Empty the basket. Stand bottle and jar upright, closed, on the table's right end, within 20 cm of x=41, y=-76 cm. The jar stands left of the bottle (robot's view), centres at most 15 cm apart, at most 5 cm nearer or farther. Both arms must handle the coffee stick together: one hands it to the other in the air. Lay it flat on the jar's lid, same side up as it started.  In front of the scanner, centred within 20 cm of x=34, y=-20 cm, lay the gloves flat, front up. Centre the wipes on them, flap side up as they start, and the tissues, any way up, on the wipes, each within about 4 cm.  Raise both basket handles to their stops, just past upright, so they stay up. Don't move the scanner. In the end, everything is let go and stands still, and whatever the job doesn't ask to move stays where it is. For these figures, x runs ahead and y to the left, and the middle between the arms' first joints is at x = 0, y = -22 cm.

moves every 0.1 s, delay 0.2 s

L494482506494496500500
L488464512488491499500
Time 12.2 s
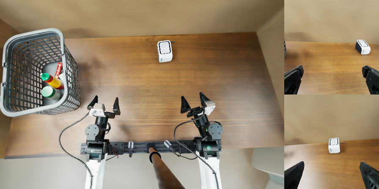C573 R556676307474502596595519526102 L449679305512508599599491488102

L481445517485487499500
L478435519488485499500
L475436520488484499500
L474438520488483499500
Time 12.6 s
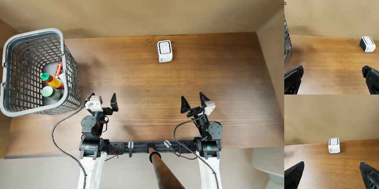C573 R556676307474502596595519526102 L446670308505527596599490497102

L468440520488483499500
L463443520489483499500
L458452518490484499500
L458462516492486499500
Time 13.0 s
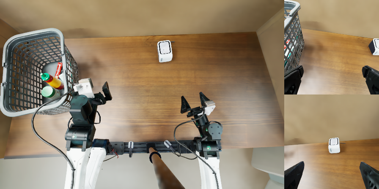C573 R556676307474502596595519526102 L438653314492547588599491514102

L461470513493489499500
L462477513493491499500
L462477513493493499500
L462480513492494500500
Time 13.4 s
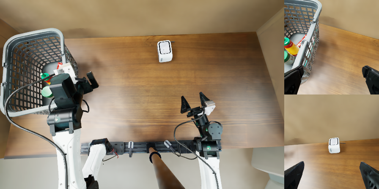C573 R556676307474502596595519526102 L424645318478561576594493532102

L461482514492495500500
L460484513492496500500
L462485512493496500500
L473488510496498501500
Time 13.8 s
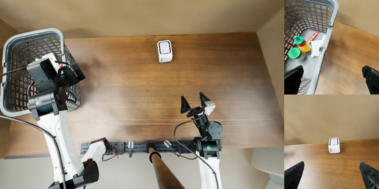C573 R556676307474502596595519526102 L411641322473571565590495543102

L478489509497499501500
L479490507497499501500
L478490508497498501500
L481493507
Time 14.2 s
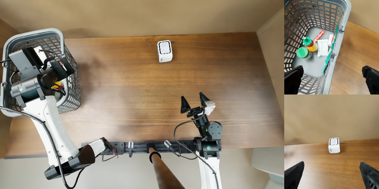C573 R556676307474502596595519526102 L402639324471576558588497548102

L484493506498499501500
L486493504
L487493505499499501500
L487494504
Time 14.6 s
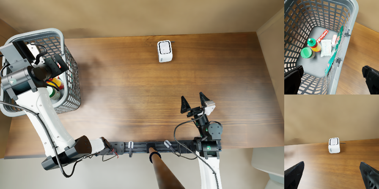C573 R556676307474502596595519526102 L397638325470579553586499551102

L487495505499499501500
L487495504498499501500
L490496503
L492496503
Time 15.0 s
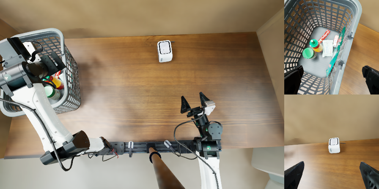C573 R556676307474502596595519526102 L394637326470580551585499552102

L494497502
L494496501
L494497501
L494497502
